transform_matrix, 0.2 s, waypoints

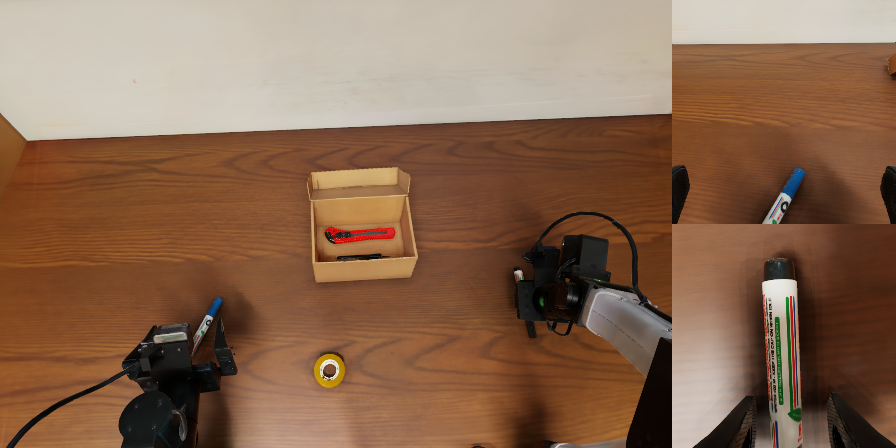R 299 -328 15, 33 -2 -94, -5 -100 1, 33. L 232 271 149, 96 11 -27, 9 -99 -8, 93. Camera 43 31 792, 50 0 -87, -4 -100 -2
right matrix: 0.942 -0.048 0.331 0.299 -0.042 -0.999 -0.023 -0.328 0.332 0.008 -0.943 0.015; gripper: 0.033
left matrix: 0.281 0.091 0.956 0.232 -0.053 -0.993 0.110 0.271 0.958 -0.081 -0.274 0.149; gripper: 0.093

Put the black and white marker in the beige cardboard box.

right matrix: 0.942 -0.047 0.332 0.298 -0.044 -0.999 -0.017 -0.327 0.333 0.002 -0.943 0.015; gripper: 0.000
left matrix: 0.279 0.091 0.956 0.233 -0.054 -0.993 0.110 0.271 0.959 -0.082 -0.272 0.150
